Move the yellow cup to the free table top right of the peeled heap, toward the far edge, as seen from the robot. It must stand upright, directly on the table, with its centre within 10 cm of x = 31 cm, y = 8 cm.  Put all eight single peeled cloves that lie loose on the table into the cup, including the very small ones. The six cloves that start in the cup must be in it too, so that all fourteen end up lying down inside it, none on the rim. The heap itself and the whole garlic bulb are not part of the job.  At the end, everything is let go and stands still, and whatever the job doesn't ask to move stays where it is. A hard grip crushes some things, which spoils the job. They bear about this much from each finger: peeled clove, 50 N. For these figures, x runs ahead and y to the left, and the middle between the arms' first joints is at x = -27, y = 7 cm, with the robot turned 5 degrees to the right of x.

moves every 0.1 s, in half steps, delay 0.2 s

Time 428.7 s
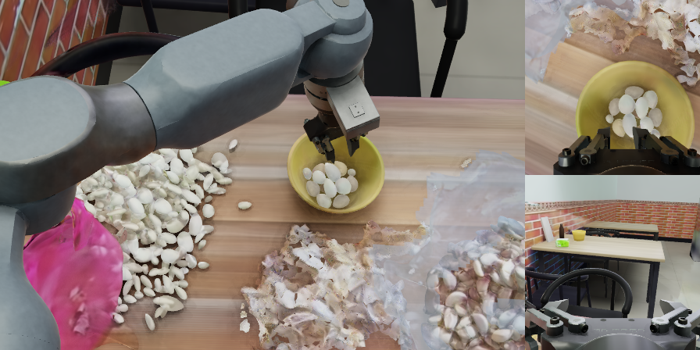C563 R604661318483523596598497518103e599675163 L528716368515599503412515454027e447622312

L437500472490440499500
L433504473488440499500
L437510470488440499500
L435514472488440499500
L435524472490440499500
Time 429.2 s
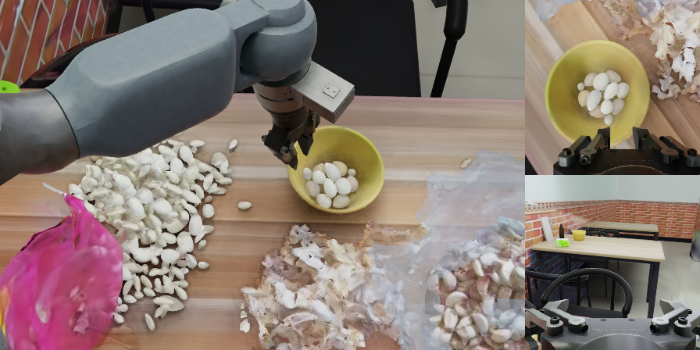C563 R604661318483523596598497518103e599675163 L512714363514599503450510414027e431622308

L433530475490440499500
L441540474490450499500
L448546479492458501500e488412499
L455540488494472505500e505412508
L456530498499480506500e504448504
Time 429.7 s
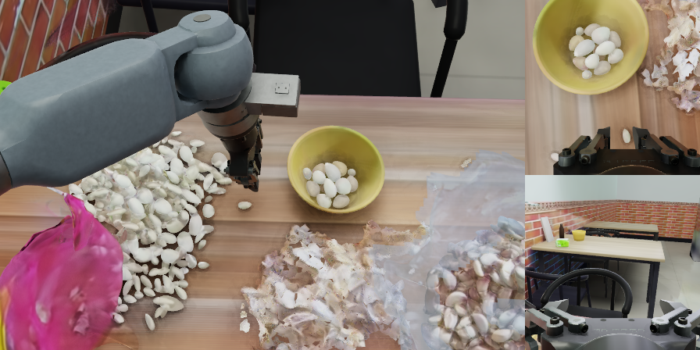C563 R604661318483523596598497518103e599675163 L499722357517599500496501400027e419622303

L478518498500490502500
L492508497
hold
hold
hold
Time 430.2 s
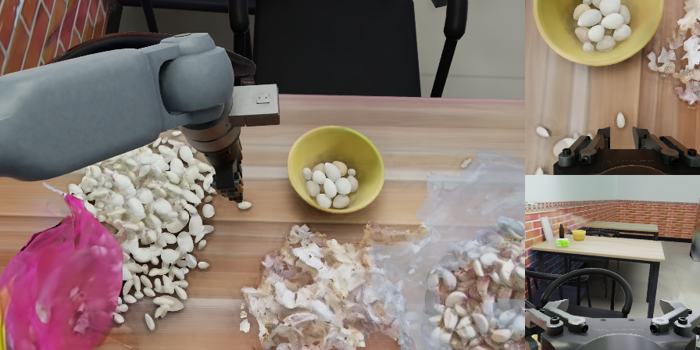C563 R604661318483523596598497518103e599675163 L494726357515599501505501400027e420612304

L502518498498494500500
L506534497498488500500
L504546496498488502500e527494513
L498544500500492504500e527498513
L498534504
L502532502
L502520500
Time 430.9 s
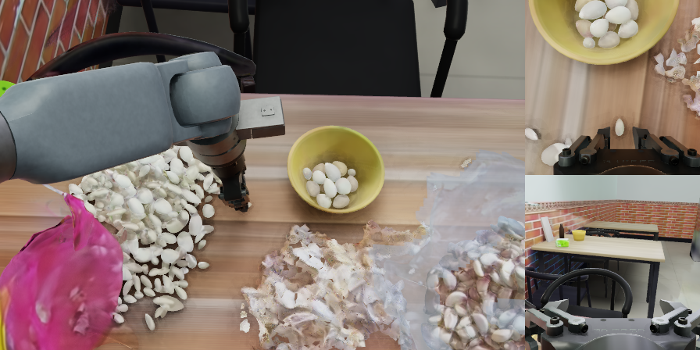C563 R604661318483523596598497518103e599675163 L495735357514599502512501401027e424612306

L500508500e513490505
Le510486503
hold
hold
hold
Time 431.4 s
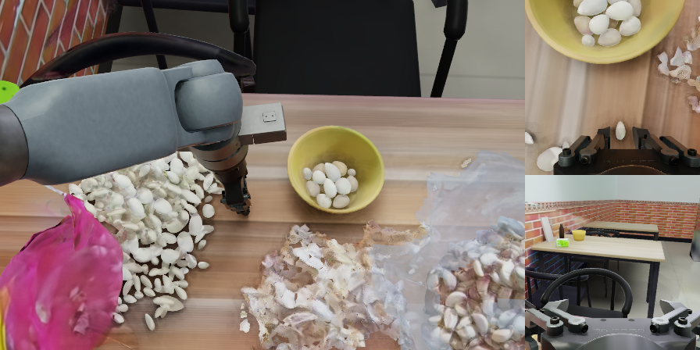C563 R604661318483523596598497518103e599675163 L496737357514599502512500401027e426613307

hold
L498502500500500500480
L498502500500500500479
L498502500500500500485
hold
hold
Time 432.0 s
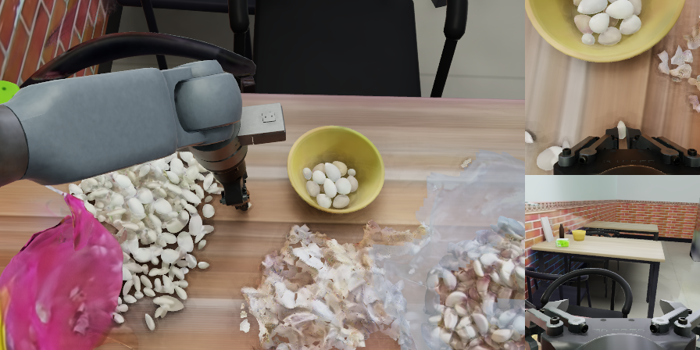C563 R604661318483523596598497518103e599675163 L495737357514599502512500401010e426612307

hold
L498476500
L498454498500502500490
L502416500502510502490
L506394497504516502504e505406489
L534402503506526503500e534404499
L561424504509538505490
